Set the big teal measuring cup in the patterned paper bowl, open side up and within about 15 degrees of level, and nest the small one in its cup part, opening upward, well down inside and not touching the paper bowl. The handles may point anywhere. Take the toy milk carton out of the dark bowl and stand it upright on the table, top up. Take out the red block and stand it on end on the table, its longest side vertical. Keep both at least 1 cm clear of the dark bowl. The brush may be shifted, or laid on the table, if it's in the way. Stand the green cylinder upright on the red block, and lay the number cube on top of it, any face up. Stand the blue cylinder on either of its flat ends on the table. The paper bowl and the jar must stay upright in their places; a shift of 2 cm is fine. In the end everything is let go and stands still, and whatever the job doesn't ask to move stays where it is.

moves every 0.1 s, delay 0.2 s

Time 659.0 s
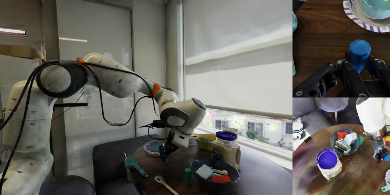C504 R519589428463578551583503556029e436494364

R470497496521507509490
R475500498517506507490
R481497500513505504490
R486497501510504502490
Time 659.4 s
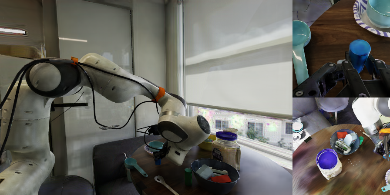C504 R511591425458562566586503551029e435493361

R490496502508503501490
R493497502507502500490
R494498502506502500490
R496500501506502500490
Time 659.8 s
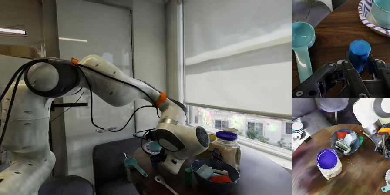C504 R508593425458558570587503550029e435493361

R497501501506503500490
R498500501505503500490
R498500501504502500490
R498500501504502499490
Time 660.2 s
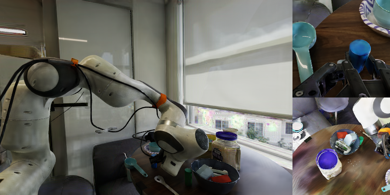C504 R508594425458557571587503550029e435493360

R498500501504502499490
R498500501504502499490
R498500501503502499490
R498500501
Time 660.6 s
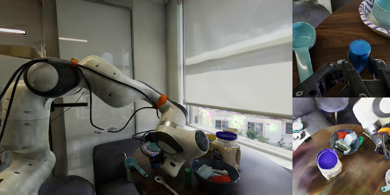C504 R508594425458556572587502549029e435493360

R498500501
R498500501
R498500501
R498500501
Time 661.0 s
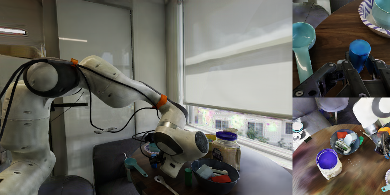C504 R508594425459555573587501549029e435493360

R498500501
R498500501
R498500501
R498500501
hold
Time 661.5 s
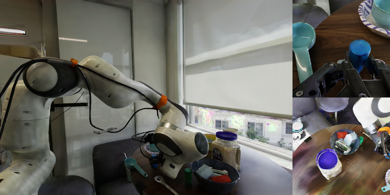C504 R508594425459554573588501548029e435493360

hold
hold
hold
hold
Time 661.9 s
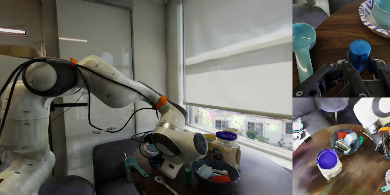C504 R507594426460554574588500548029e434493360

hold
hold
R500500500500500501527
R500500500500500501527
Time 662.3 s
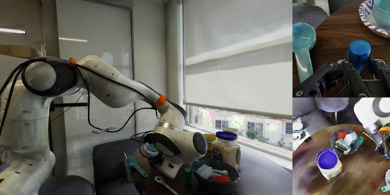C504 R507594426460555574588500548029e434492360

R500499500500500501527
R502498500500500500518
R503497500500500500509
R503496499
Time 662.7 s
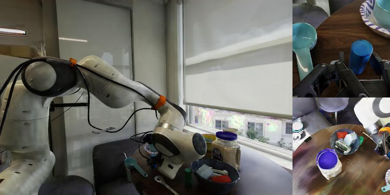C504 R507594426460555573588501548056e434492360

R508488489
R513479479499499499500
R508467473494494497500
R500457469488490494500
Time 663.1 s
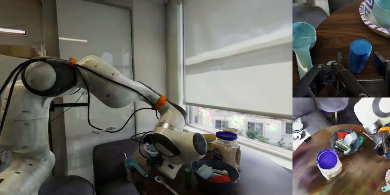C504 R509593424461555574588499547055e433492360

R488462472483487492500
R478470477481485490500
R468486479480485489494
R463499481480485490494
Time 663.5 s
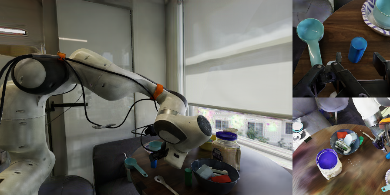C504 R509585417460565565584497554055e429491359

R468506485485489493500
R472509486487492492500
R476509485488493492500
R478508485489494492500
